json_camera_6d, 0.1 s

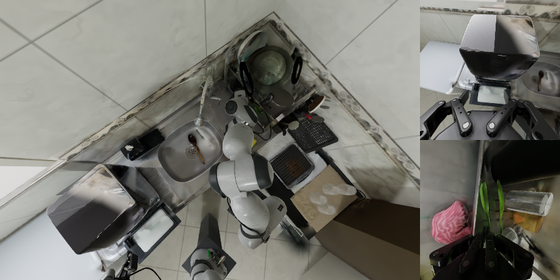R 266 -229 1176, 46 -20 86, 55 -70 -46, 4. L -348 475 703, -40 -17 90, 65 -74 15, 90. Camera 1315, 0 -16 -99
{"right": {"position": [0.266, -0.229, 1.176], "rotation": [-0.698, -0.684, 0.212, 0.547, -0.700, -0.459], "gripper": 0.004}, "left": {"position": [-0.348, 0.475, 0.703], "rotation": [-0.642, -0.649, -0.408, 0.653, -0.742, 0.153], "gripper": 0.090}}

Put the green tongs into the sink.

{"right": {"position": [0.264, -0.226, 1.164], "rotation": [-0.696, -0.686, 0.214, 0.530, -0.691, -0.492], "gripper": 0.000}, "left": {"position": [-0.348, 0.475, 0.703], "rotation": [-0.642, -0.649, -0.408, 0.653, -0.742, 0.153], "gripper": 0.090}}
